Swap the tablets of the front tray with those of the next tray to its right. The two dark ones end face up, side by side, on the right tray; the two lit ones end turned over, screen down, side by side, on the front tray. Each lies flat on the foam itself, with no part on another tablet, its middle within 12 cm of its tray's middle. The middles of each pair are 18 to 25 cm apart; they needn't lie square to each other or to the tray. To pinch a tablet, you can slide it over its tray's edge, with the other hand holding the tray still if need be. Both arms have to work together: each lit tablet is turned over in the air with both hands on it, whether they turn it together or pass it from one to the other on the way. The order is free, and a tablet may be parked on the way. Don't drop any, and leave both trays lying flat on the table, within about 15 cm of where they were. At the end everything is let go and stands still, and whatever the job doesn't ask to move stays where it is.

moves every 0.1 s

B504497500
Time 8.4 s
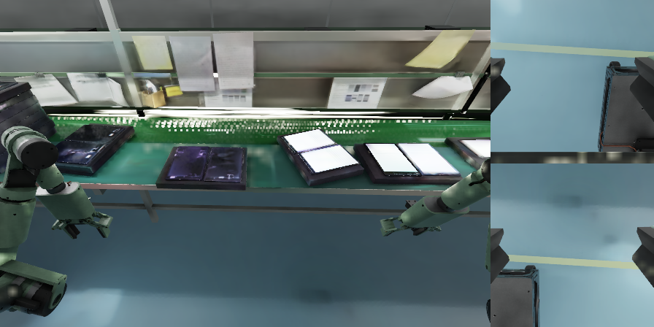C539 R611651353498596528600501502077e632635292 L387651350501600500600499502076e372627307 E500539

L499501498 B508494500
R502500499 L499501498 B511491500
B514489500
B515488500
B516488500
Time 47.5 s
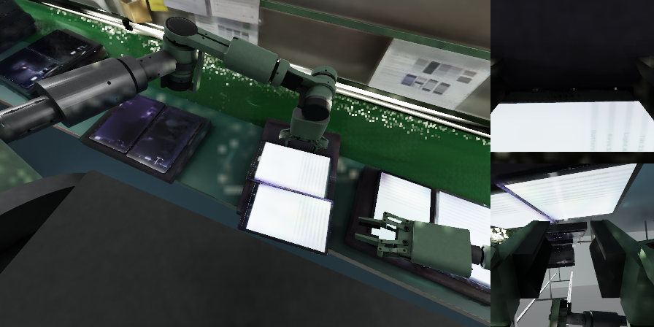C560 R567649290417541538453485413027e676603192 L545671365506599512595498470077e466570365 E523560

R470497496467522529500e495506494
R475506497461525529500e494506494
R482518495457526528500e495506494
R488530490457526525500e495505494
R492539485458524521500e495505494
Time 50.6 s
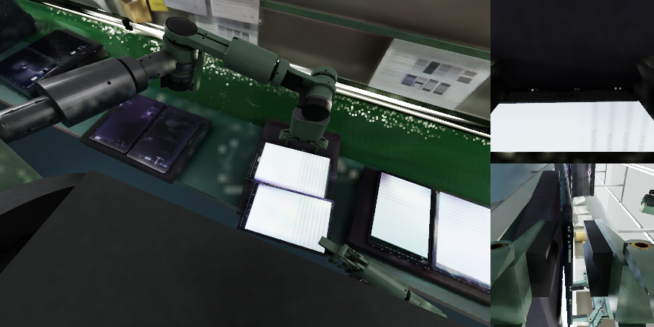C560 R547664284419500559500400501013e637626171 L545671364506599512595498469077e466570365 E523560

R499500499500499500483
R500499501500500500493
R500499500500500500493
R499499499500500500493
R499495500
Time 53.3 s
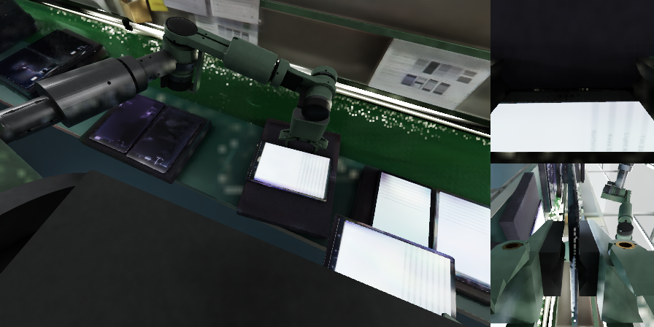C560 R591636242425501566500400501008e633588131 L545671364506599512595498469077e465570365 E523560

R501499498
hold
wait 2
L498500494
L496500489
L496501487499500500500
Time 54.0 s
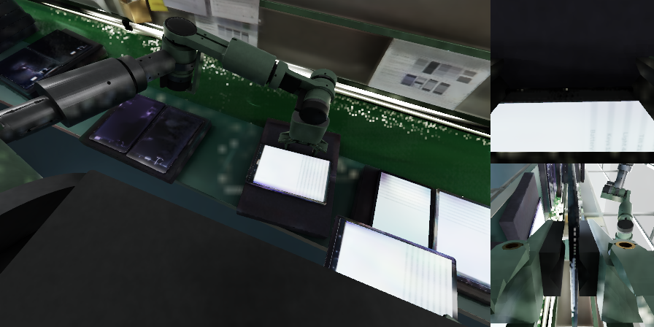C560 R591636242425501566500400501008e633588130 L544671361506599511595497470077e465571365 E523560

L496501487
L495500488
L495500487
L497500491
L497500491
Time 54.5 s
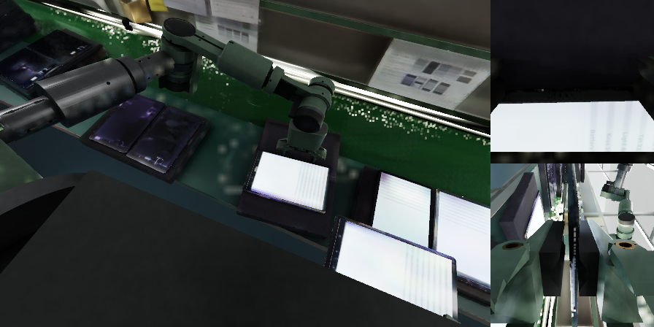C560 R591636242425501566500400501008e633588130 L542671354506599511595497470077e464571365 E523560

L496500488
L496500487
L496500487
L496500488
L496501487
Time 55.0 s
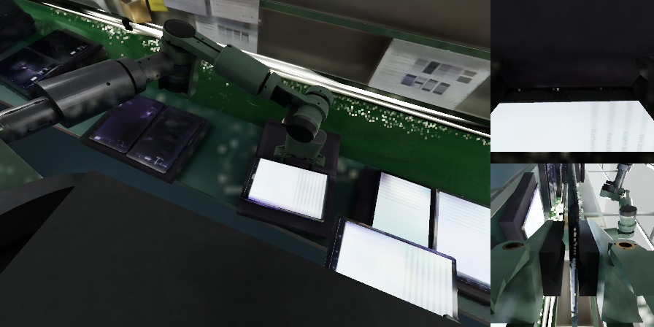C560 R591636242425501566500400501008e633588130 L540671347506599511595497470077e464572365 E523560

L497501490
L496500490
L495500488499501500500
L496500487
L496500488
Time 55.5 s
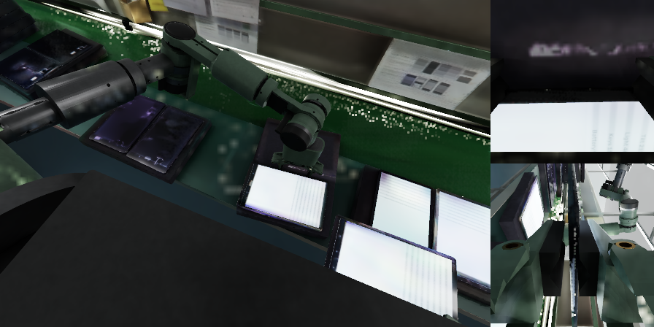C560 R591636242425501566500400501008e633588130 L538672341506599510595497470077e464573365 E523560

L496500487
L496500487
L497501489
L497501490
L496500488
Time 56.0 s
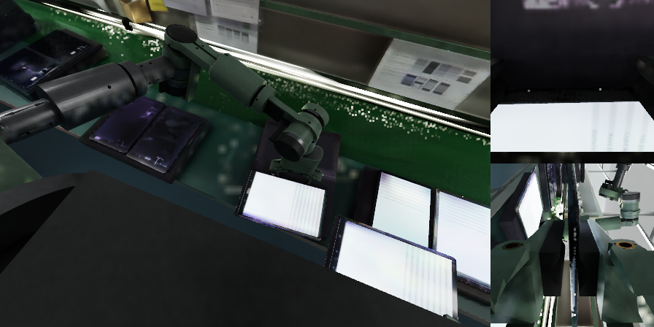C560 R591636242425501566500400501008e633588130 L536672335506599510595497470077e465574364 E523560

L496500487
L496500487
L496500487
L496500487
L497500490
